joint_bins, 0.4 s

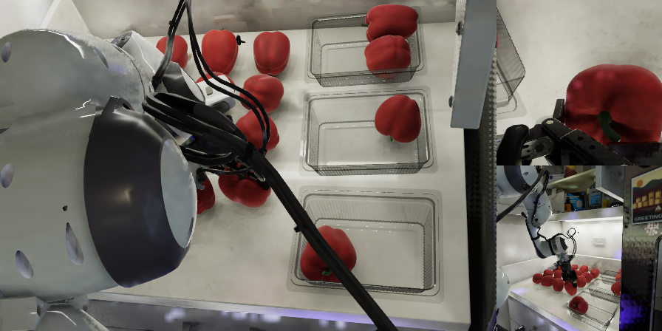R joints 3 11 2 -131 -29 131 53, 494 -25 47, -9 -36 -93, 45 82 -36, 87. Camera -34 -200 848, 57 18 -80, 1 -98 -21

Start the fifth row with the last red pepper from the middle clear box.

128 117 133 137 136 109 120 255
